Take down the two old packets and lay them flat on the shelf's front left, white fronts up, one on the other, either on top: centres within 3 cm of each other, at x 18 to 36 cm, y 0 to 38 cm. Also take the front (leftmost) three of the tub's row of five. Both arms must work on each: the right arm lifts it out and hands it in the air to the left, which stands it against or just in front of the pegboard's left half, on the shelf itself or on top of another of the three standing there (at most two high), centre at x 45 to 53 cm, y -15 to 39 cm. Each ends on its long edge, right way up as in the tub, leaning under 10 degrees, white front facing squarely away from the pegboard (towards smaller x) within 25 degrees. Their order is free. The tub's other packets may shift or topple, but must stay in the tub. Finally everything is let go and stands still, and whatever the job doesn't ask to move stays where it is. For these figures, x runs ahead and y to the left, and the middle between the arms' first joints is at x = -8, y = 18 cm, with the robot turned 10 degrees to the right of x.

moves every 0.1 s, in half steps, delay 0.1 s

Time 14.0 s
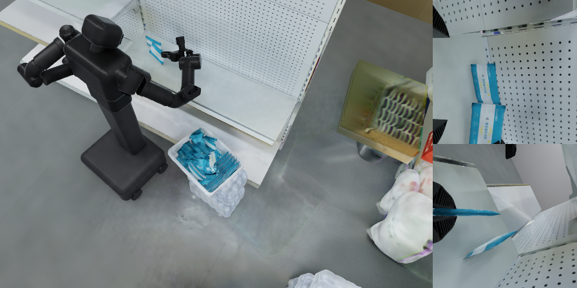C562 R417906627422537550562542566008e456872513 L355902631571527565567503425095e257852533

R498498449481540529492
R500498448481540529492e458534410
R498496446483538530492e450532411
R498496449481540531492
R501500446480540530492
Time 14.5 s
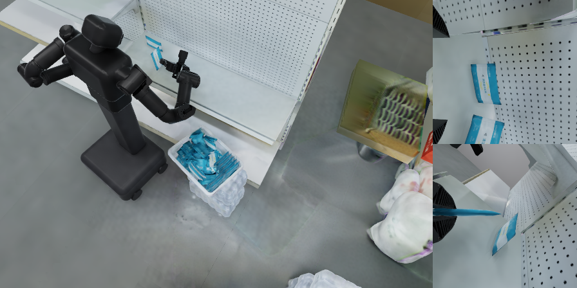C562 R417907613438528573565571527008e446879488 L355902631571527565567503425095e257852533

R501502446483540530492
R501512449484538528492
R500522450482538527492
R499536470489522517492
R495548488496506507492
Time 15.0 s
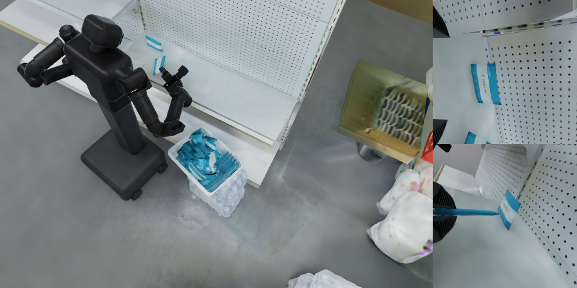C562 R417914601457529585551586496008e433881470 L355902631571527565567503425095e257852533

R500538500e478516505
R497528500e479514506
R502508504
R503502503
R504500501
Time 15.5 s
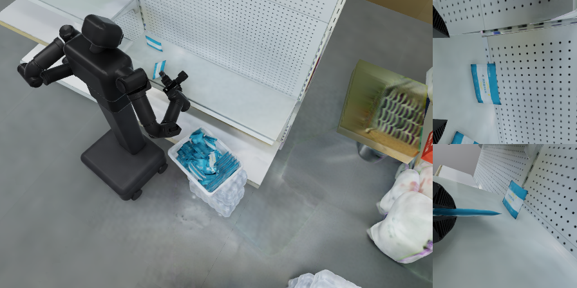C562 R417920601457528586549587496008e429883469 L355902631571527565567503425095e257852533

R504500501
R504500501
R504500501
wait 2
R503500500500502500516
R503500500500502500516
R520498485502500501513
R537494471502500501506
R552488466503498497510
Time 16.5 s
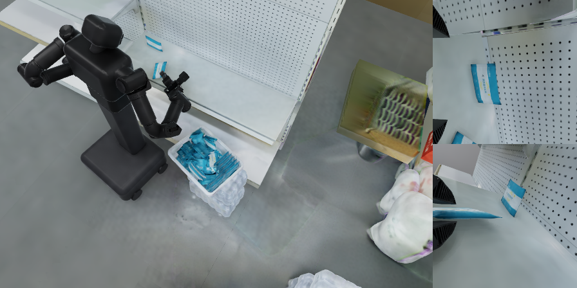C562 R422920598458529586550587495023e432881469 L355902631571527565567503425095e257852533

R548480467504494495509
R538448495509482484507
R523420519513470472500
R511422549520464464500
R497446563521462463500e552504581
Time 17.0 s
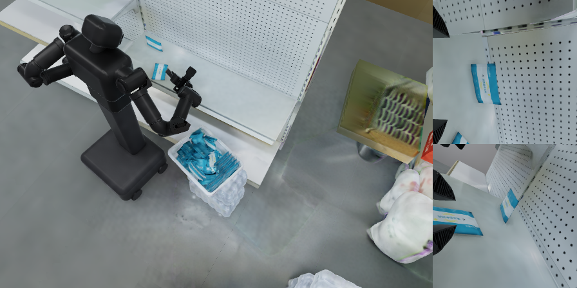C562 R431908599448531580565575514031e443875473 L355902631571527565567503425095e257852533

R488466573520462464500e545508595
R487472581521462465500
R484478581520460467500
R484478581518460466500
R486478579520462464500
